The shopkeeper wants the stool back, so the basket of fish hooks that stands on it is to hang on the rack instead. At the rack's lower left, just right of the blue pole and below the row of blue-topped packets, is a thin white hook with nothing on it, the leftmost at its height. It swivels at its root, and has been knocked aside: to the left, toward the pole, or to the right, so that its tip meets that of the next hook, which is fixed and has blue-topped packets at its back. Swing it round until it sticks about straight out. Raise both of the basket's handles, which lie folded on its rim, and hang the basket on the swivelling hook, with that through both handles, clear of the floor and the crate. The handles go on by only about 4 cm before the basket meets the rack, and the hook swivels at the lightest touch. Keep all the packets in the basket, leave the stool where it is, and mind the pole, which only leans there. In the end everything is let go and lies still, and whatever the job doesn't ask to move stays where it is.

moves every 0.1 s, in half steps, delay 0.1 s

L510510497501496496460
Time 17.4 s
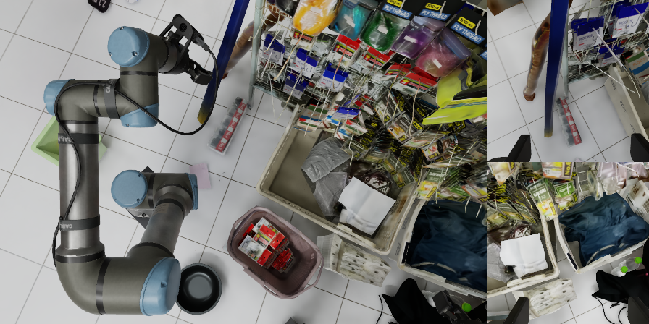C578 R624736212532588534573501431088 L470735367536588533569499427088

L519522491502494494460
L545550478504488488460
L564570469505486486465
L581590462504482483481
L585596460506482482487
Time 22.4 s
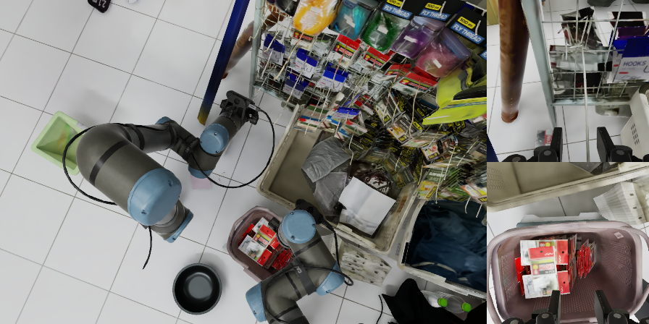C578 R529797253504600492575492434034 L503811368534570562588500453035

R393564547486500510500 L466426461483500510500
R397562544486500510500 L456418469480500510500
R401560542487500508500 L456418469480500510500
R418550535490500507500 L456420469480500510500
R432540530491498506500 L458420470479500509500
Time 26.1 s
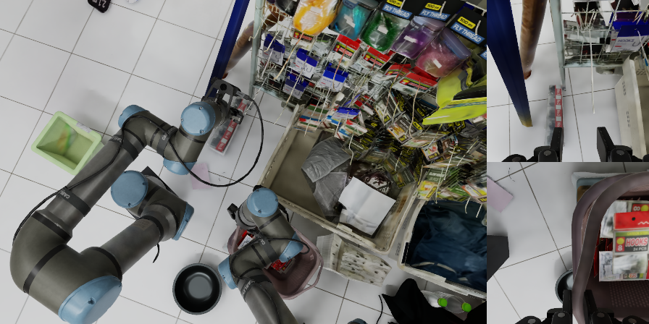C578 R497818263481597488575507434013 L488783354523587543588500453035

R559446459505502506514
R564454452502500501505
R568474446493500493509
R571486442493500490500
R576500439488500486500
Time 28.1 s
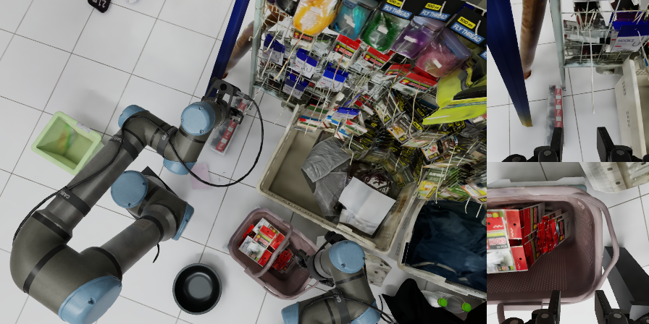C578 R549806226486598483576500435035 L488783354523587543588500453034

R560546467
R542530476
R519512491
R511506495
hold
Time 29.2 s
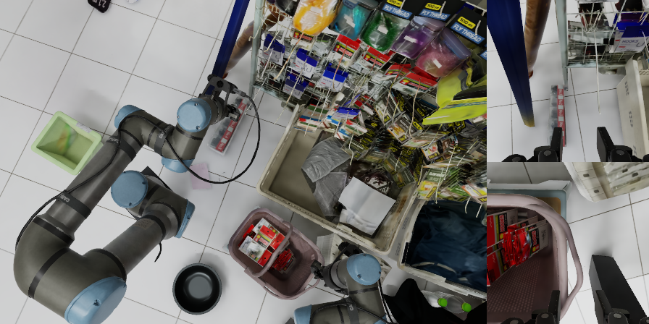C578 R560819219486598483579500438035 L484782357523587543588500453034

R498564489 L407460571
R497550490 L393456581
R497540493 L389456580
R496530495502500501466 L384458577
R496526495502500501466 L379460573
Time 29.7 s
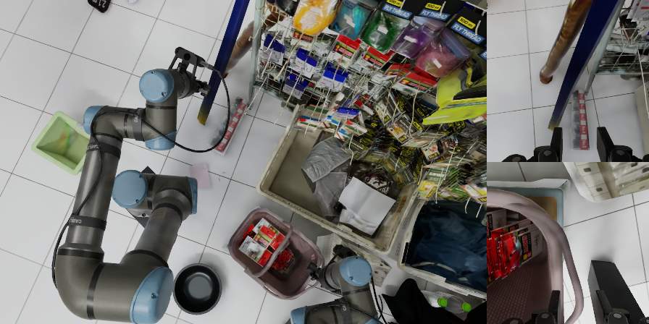C578 R560831217488598484579500439034 L462773373523587543588500453034

R496516495500500500467 L373464564
R500508497498500499483 L369466559
R500502497498500499490 L364474550
R501500498500500500490 L363476544
R499488502500498500490 L360482538
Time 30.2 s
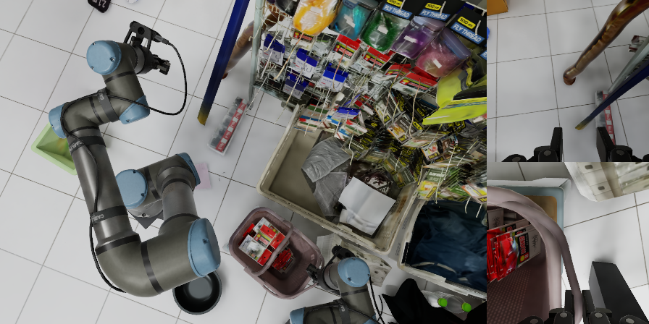C578 R560833217488598484579500439010 L434766387523587543588500453034

R497476505 L359482532
R489458512 L356488523
R484448518500496500490 L354488516
R479440527 L354490504
R474438530500494500491 L355490497
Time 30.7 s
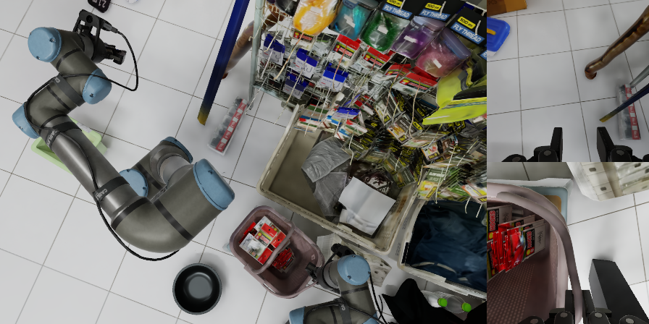C578 R558826219488598483580500441010 L402763392523587543588500453034

R462438539504496505514 L354492484
R453438545507496510509 L356494478
R444444551515498520509 L358496465
R443448553519498528500 L360496459
R440458553523500533508 L366498451
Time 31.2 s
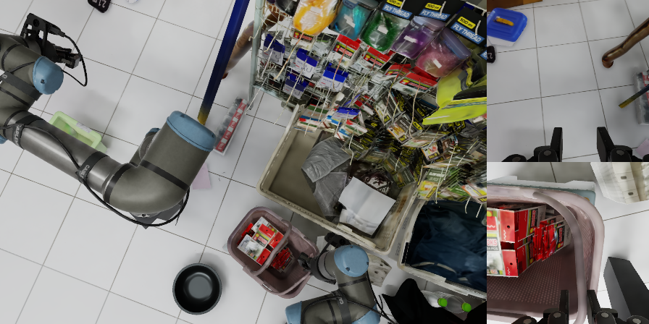C578 R548813228481597489582510443018 L370761388523587543588500453034

R443462553521500532508 L371498447
R443472545520500527524 L392500452
R444478537517500524516 L407498458
R450486526512500518527 L440500474
R453492518508500513515 L458500480
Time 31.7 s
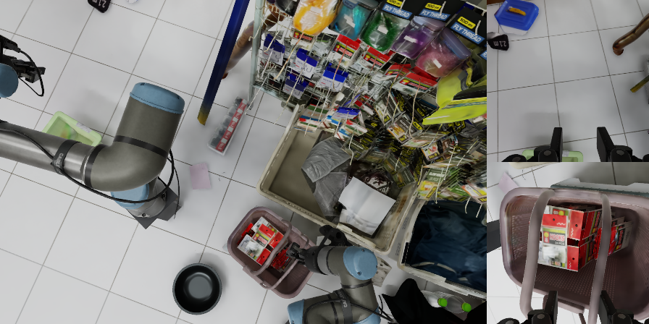C578 R536806239459591504577536447041 L345761378523587543588500453034

R456498513500500503512 L481500492
R456502513498500496500 L491498496
R459508513493500490494
R460512511492500487494
R472514505491500489488
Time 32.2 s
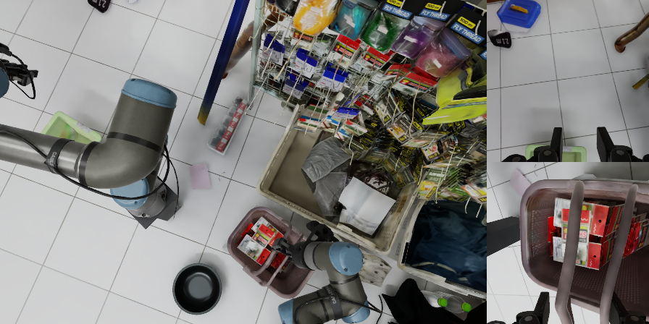C578 R526806242460591503577536447052 L341761376523587543588500453034

R483512500493498490494
R496508499496498495494
hold
hold
hold
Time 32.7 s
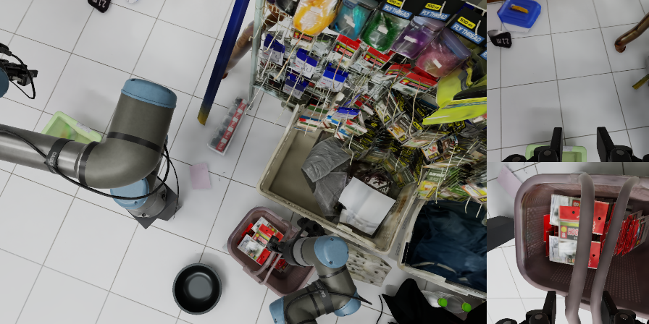C578 R523808242465593499579530446042 L341761376523587543588500453034

hold
R496498499498502499460
R491498499498504499460
R493498500498504499460
R497498500500502500476
R500500500500500500480
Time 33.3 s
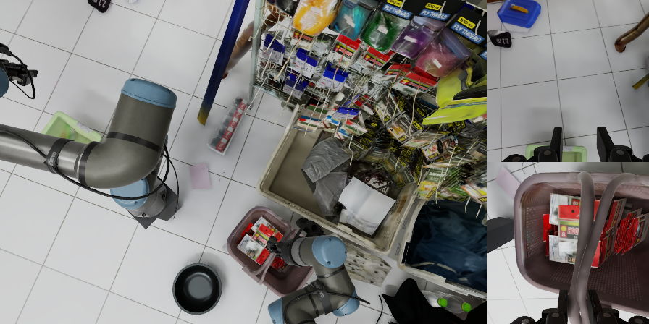C578 R522808242465594499578529444021 L341761376523587543588500453034

R500500500500500500480
R500498500500500500480
hold
R497488498
R495476497
R484446498501500498490
R474424501501500496490
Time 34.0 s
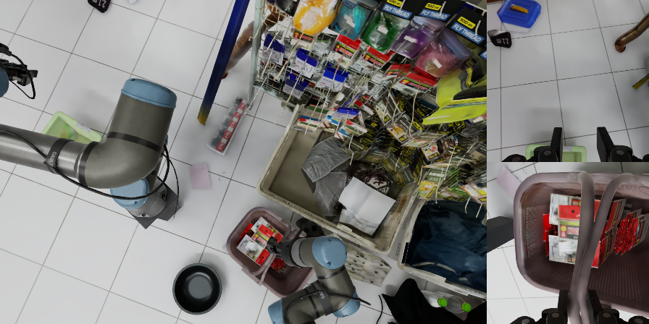C578 R522805242465594499578528444021 L341761376523587543588500453034

R451412517501506496490
R437420529500512497490
R416434553500522500490
R406448563500528500490
R398458577500532500490
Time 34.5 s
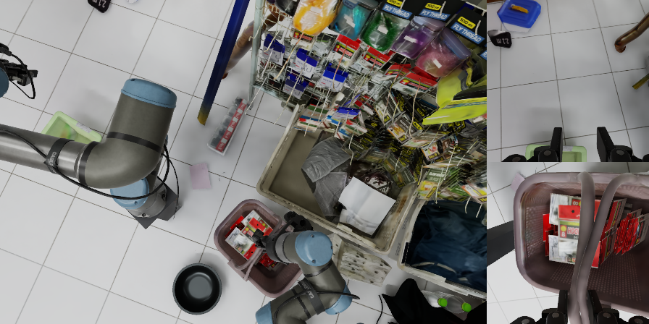C578 R509788248467594502573527437021 L341761376523587543588500453034

R401464580500534500490
R408470591500536500490
R413476595500538500490
R422484606500540500490
R428490611500542500490
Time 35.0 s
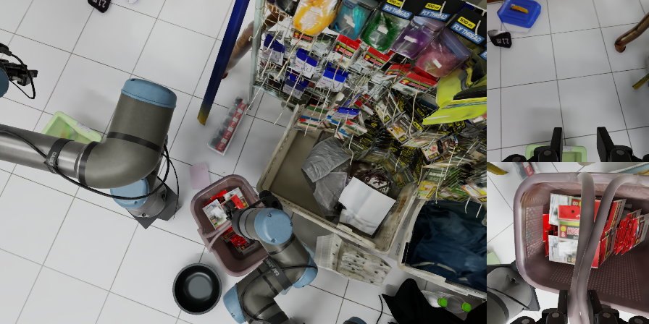C578 R488781268469595511553527420021 L341761376523587543588500453034

R441504620500546500490
R450512622500546500490
R468530624500548500490
R480538624500550500490
R496550623500552500490
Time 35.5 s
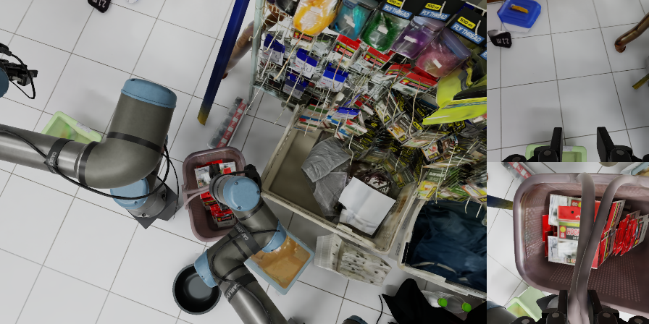C578 R476783295475595521521527406021 L341761376523587543588500453034

R502552622500550500490
R514554621501546498490
R522552621500544497490
R537550617500540497490
R545548616498536499490
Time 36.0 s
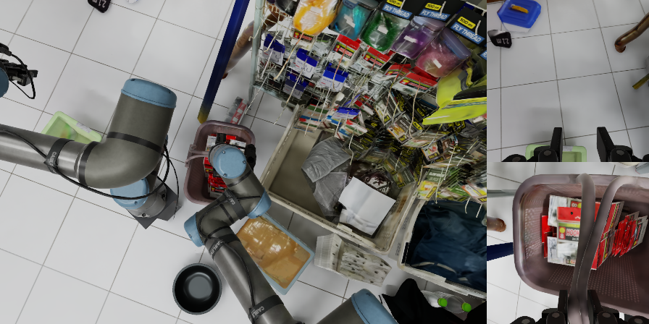C578 R478795322486595529486527405021 L341761376523587543588500453034

R555548613500532497490
R555546613500532497490
R554542600500530497490
R548538591500526497490
R535528562498518499490
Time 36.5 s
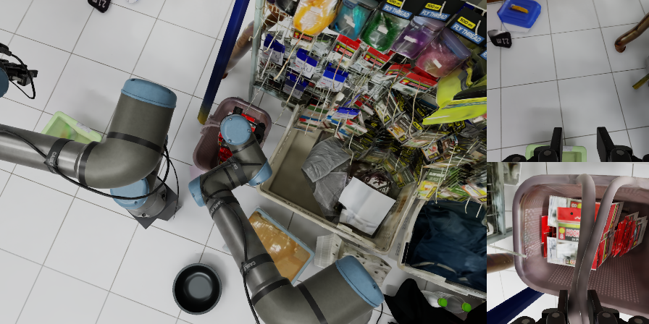C578 R490805346495595530463526411021 L341761376523587543588500453034

R523518543498512499490
R510508517
R503504510
hold
hold
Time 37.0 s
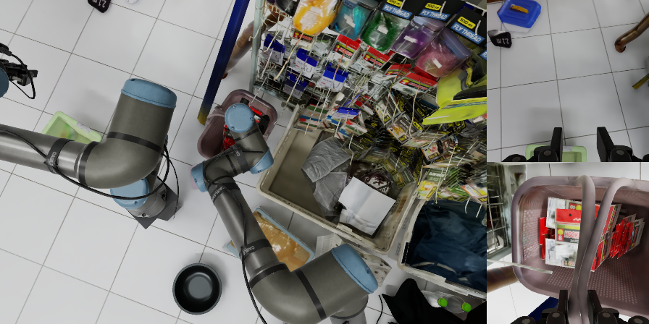C578 R494809354498595530457526414020 L341761376523587543588500453034

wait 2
R504500505
R506500512
R513502527498500499490
R518502537
R523504546497500498490
R525504547497500498490
R525504545495500497490
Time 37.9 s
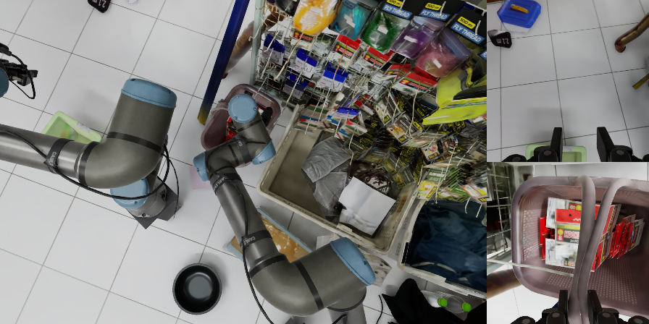C578 R497809361499596529457525414020 L341761376523587543588500453034

R523504541
R515510528
R510516520
R504518508
R503516507
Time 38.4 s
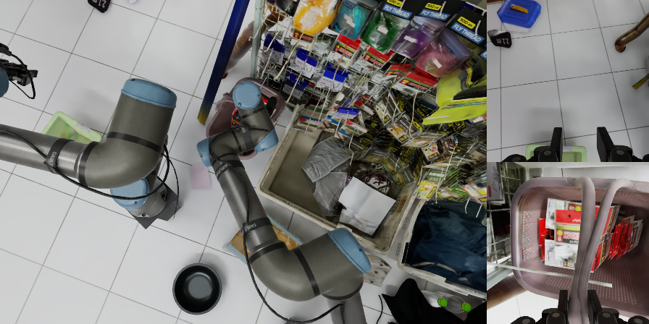C578 R501811368500596527457524413020 L341761376523587543588500453034

R499510502
R500506500
hold
hold
R501506498
R501510498
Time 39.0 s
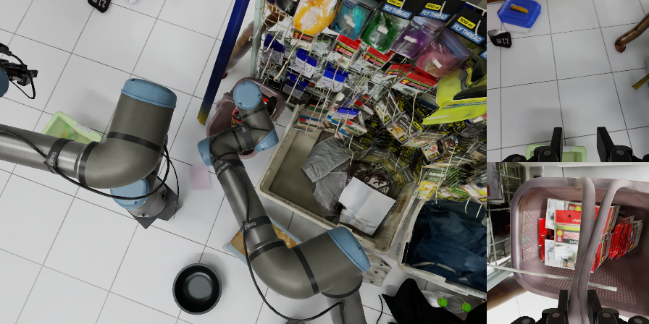C578 R501813368500596527457524413020 L341761376523587543588500453034

R500510500499500502516
R500508500499500502516
R500502500500500500516
R500500500500500500509
R500498500
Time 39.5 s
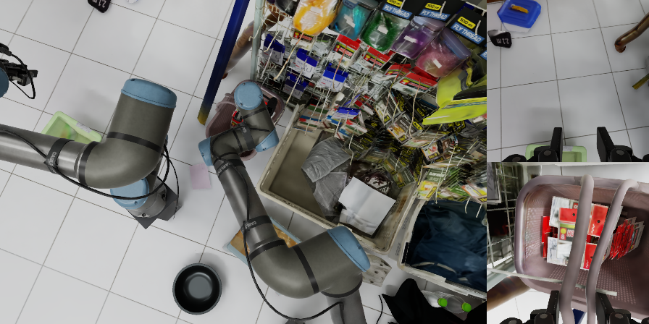C578 R501814368499596527457524413036 L341761376523587543588500453034

R498496499
R498480499
R500468497
R492456480
R486456465
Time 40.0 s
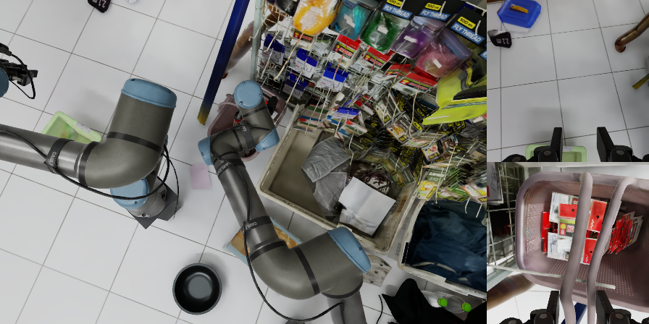C578 R501811368499596526457523413037 L341761376523587543588500453034

R473462427
R468464404
R488452386
R512436390
R536422401
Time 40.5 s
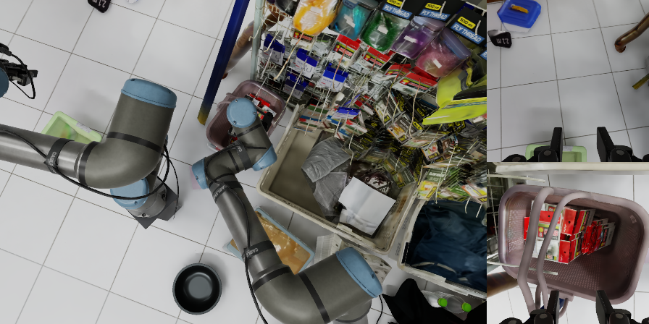C578 R497801350499596526457523413037 L341761376523587543588500453034

R543422408
R538438433
R528458454
R513482482
R506494492
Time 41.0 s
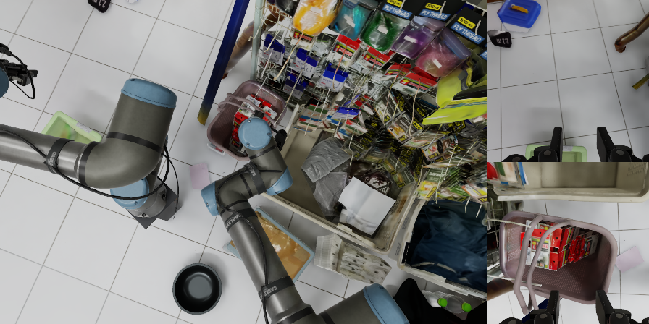C578 R504788334499596527457524413037 L341761376523587543588500453034

R503500500
hold
hold
hold
hold
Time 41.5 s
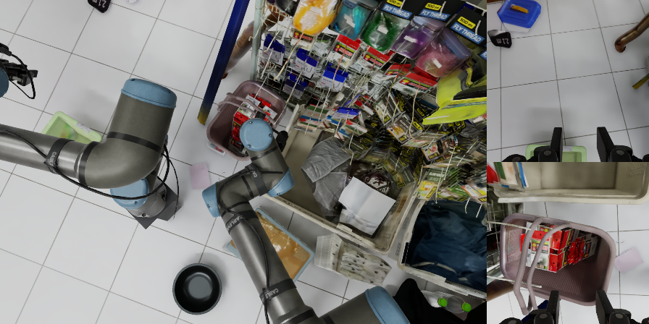C578 R505787333499596527457524413037 L341761376523587543588500453034

hold
hold
hold
hold
hold
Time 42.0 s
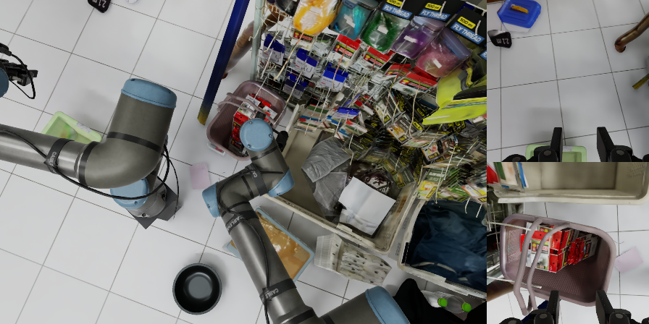C578 R505787333499596527457524413037 L341761376523587543588500453034

hold
hold
hold
hold
hold
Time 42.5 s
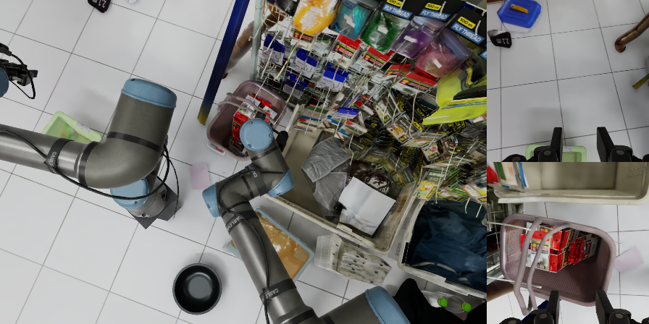C578 R505787333499596527457524413037 L341761376523587543588500453034

done
